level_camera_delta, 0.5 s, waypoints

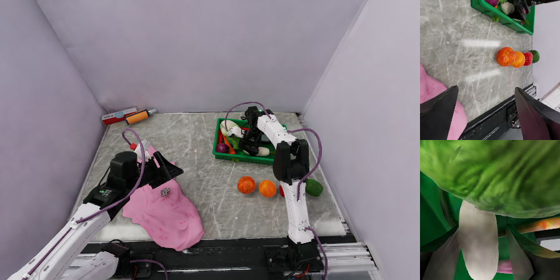R 222 798 561, -13 99 5, 28 -1 96, 58. L -129 619 332, 58 47 66, 66 -75 -4, 75. Camera 823, 0 79 62, 100 -1 0

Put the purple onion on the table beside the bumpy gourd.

R489401498523512501519 L500500500500500500501
